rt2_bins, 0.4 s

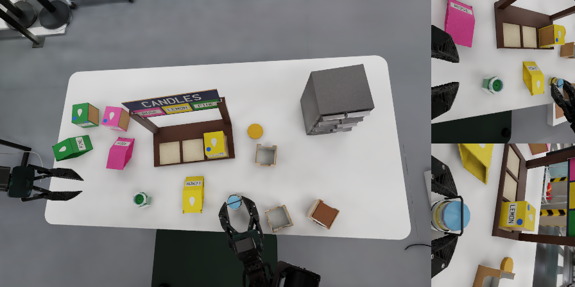R 325 -133 31, 84 32 -44, 36 -93 -1, 53. L 348 317 157, 2 -64 -77, -100 -4 0, 30. Camera 305 -201 861, 24 16 -96, 4 -99 -15

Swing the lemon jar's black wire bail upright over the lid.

0 128 128 129 133 115 129 223 128 128 128 128 128 128 174
